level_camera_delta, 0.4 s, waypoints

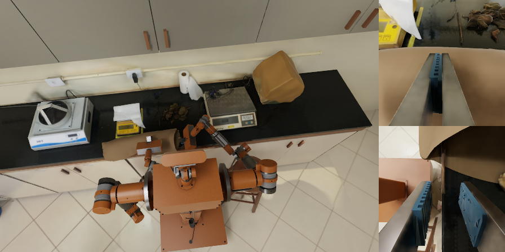R -77 1326 573, -41 91 -4, -11 0 99, 25. L -301 1272 603, -11 57 81, 99 0 14, 0. Camera 1369, -2 88 48, 100 2 0

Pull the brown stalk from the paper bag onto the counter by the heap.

R486511495504496469498 L499510500500500500500
